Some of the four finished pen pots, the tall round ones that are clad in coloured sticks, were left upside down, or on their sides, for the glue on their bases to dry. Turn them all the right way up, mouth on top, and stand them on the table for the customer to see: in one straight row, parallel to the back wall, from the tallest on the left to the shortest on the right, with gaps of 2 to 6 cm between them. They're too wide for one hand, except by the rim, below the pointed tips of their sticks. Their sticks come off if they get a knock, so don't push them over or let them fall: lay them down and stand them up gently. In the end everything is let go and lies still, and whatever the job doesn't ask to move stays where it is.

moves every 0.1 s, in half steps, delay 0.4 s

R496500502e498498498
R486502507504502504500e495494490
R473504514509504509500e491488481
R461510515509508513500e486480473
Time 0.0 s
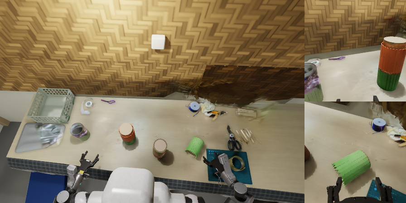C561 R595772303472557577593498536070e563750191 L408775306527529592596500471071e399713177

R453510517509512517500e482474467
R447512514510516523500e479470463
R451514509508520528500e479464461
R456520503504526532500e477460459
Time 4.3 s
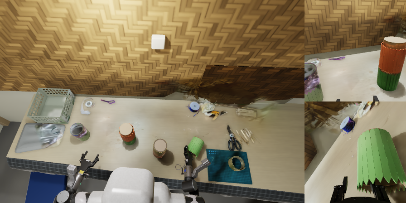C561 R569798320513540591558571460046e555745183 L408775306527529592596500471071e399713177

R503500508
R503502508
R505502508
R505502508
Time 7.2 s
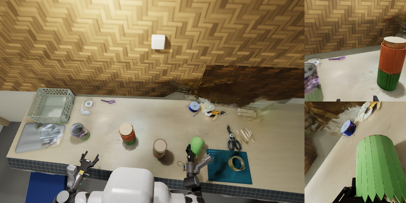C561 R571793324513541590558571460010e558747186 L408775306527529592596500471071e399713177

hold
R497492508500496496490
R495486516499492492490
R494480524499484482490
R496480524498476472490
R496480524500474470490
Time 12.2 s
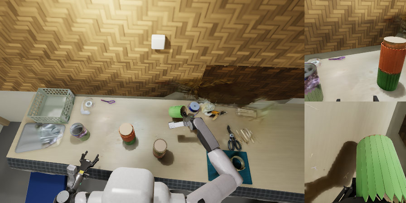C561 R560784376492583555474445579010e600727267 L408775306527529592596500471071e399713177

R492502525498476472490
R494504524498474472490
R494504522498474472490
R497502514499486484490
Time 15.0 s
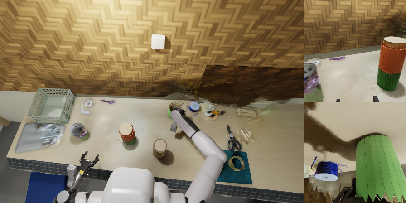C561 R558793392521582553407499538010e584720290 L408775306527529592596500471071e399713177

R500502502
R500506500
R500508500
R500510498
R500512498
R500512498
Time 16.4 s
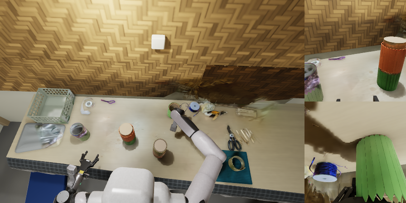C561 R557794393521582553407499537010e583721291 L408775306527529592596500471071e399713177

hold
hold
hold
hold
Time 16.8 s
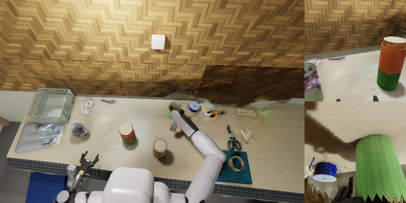C561 R557794393521582553407499537024e583721291 L408775306527529592596500471071e399713177

R500466494
R497432490
R494408496
R492408495
R496444498
R498476504
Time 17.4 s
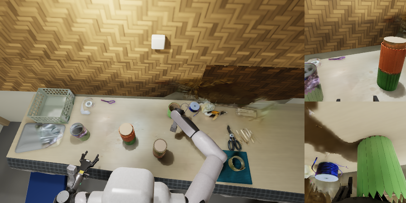C561 R557791391521583552407500538025e584720290 L408775306527529592596500471071e399713177

hold
hold
hold
hold
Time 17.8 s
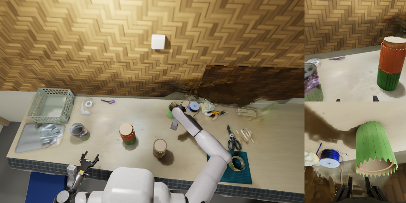C561 R556778390521582553407499537025e587715290 L408775306527529592596500471071e399713177

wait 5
L481492521492500503475
L465482544482500505475
L460470557482502507485e470518524
L474476538490502507500e493528513
L471470542492500507500
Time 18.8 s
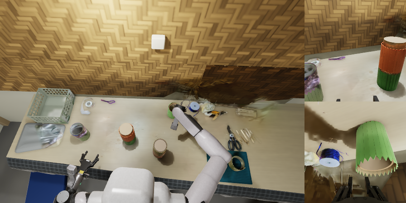C561 R556777390521582553407499537025e588715290 L407775306527530591596499472066e399713178

L463472549484500505500
L460464559484502507500
L473474540492502507500e470520534
L471480542490502507500e467520540
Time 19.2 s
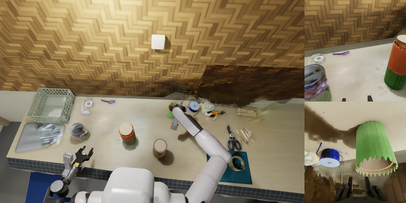C561 R556777390521582553407499537025e588715290 L400772314526542587596499472047e393715182

L461482551484500505500
L458472561485502509500
L471480544490500507500
L479488542492500507500
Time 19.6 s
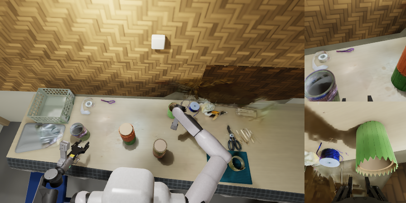C561 R556777390521582553407499537025e588715290 L393768323525553581596499471047e385717190

L482500537490500505500
L486498537490502505500
L488502527492500503500
L490500523494500502500
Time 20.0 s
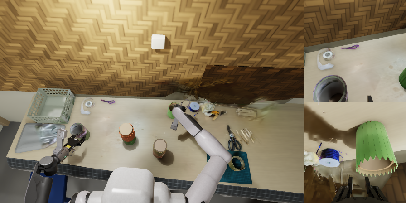C561 R556777390521582553407499537025e588715290 L386765333522563575596500472047e375718202

L493502517
L493500517496500502500
L493502513
L495500514496500500500
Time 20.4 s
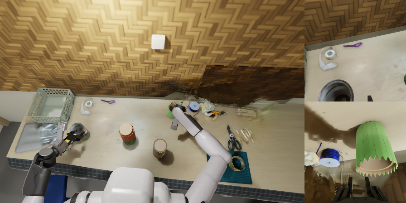C561 R556777390521582553407499537025e588715290 L384765338521567571596500471047e370716210

L495502512496500500500
L495500512496500502500
L496502506
hold
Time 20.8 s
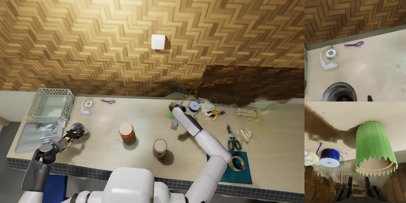C561 R556777390521582553407499537025e588715290 L383765341521569569596500471047e368715214

hold
hold
hold
L500526506
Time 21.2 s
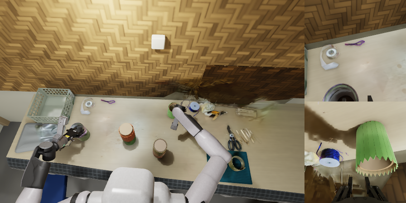C561 R556777390521582553407499537025e588715290 L383766343520571568596500471047e366714217

L503548508
L504554506
L504530502
L502524502
L502524506
L502526504
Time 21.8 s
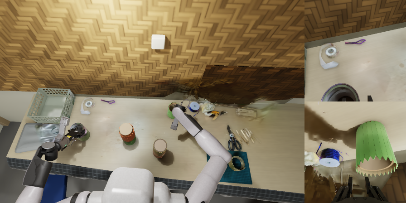C561 R556777390521582553407499537025e588715290 L383771344520571568596500471047e366713219

L502520504
L500516502
L500514502
L500514502
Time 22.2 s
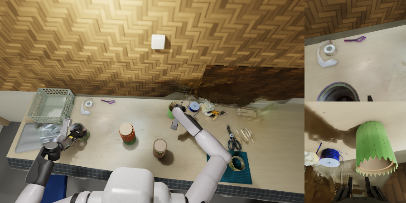C561 R556777390521582553407499537025e588715290 L383778345520571568596500471047e365713221

L502512502
L502512502
L500508502
L500504500
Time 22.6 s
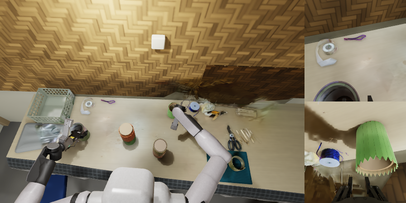C561 R556777390521582553407499537025e588715290 L383780345520571568596500471047e364712222

hold
hold
hold
L500500502500500500460
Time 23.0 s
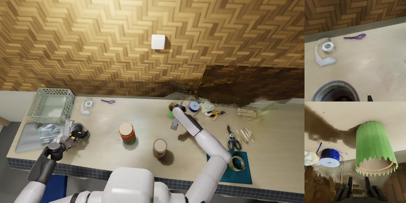C561 R556777390521582553407499537025e588715290 L384782346520571568596500471047e364712223

L500500500500500500460
L500500500500500500467
L500500500500500500486
L500500500500500500491
L500500500500500500491
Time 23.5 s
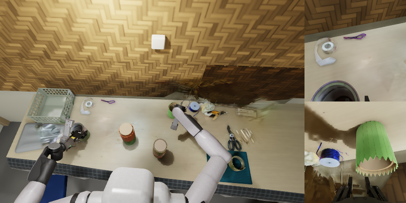C561 R556777390521582553407499537025e588715290 L384782346520571567596500471023e364712223

L500500500500500500491
L500488500
L500478500
L502456502
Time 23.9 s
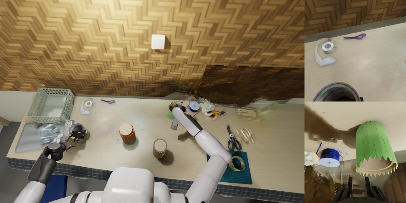C561 R556777390521582553407499537025e588715290 L384782346520571568596500471010e364712223

L502444502
L502460504
L500484504
hold
hold
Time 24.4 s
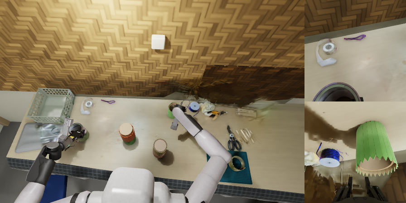C561 R556777390521582553407499537025e588715290 L383777345520572567596500472010e364712222

hold
L502498502e500502500
L508500503502500498491e500506502
L517500509502502496491e500510506
L527500514502502494491e501514514
L533498520502502494491e499518518
